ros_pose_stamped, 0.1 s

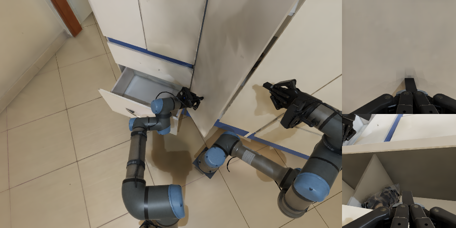R 49 -507 765, 89 -27 -35, 31 -19 93, 1. L 279 -488 414, -39 -84 -37, -91 42 0, 0. Camera 81 4 1301, 27 -30 -91, -74 -67 0
right_pose: {position: {x: 0.0493, y: -0.5065, z: 0.7647}, orientation: {x: 0.682, y: 0.460, z: 0.357, w: 0.442}}
right_gripper: {position: 0.0005}
left_pose: {position: {x: 0.2786, y: -0.4880, z: 0.4136}, orientation: {x: 0.447, y: -0.697, z: 0.301, w: 0.472}}
left_gripper: {position: 0.0000}

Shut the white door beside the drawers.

right_pose: {position: {x: 0.0492, y: -0.5063, z: 0.7648}, orientation: {x: 0.682, y: 0.460, z: 0.357, w: 0.443}}
right_gripper: {position: 0.0000}
left_pose: {position: {x: 0.2702, y: -0.5009, z: 0.4136}, orientation: {x: 0.447, y: -0.697, z: 0.301, w: 0.472}}
